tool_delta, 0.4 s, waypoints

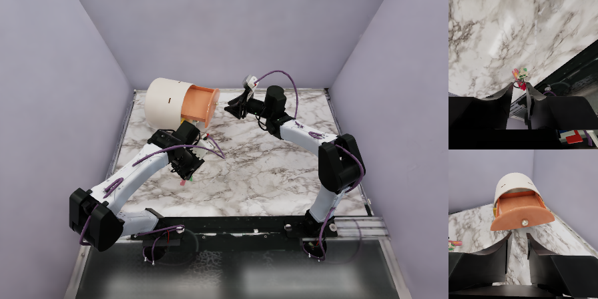R 21 607 552, -90 3 43, 43 2 90, 31. L -145 718 301, 19 97 14, 67 -2 -75, 30. Camera 852, 0 87 49, 100 0 0

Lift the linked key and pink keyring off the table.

R498476432522496499494 L530520462485521506486
